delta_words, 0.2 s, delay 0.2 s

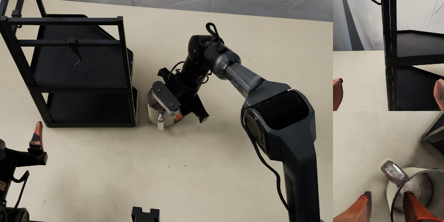R 16 877 544, -30 95 -12, -61 -9 78, 36. L -316 741 425, 6 11 99, 100 7 -7, 99. Camera 944, 0 85 53, 100 0 0

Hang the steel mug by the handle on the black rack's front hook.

R up 1 tipaway 0 close 36
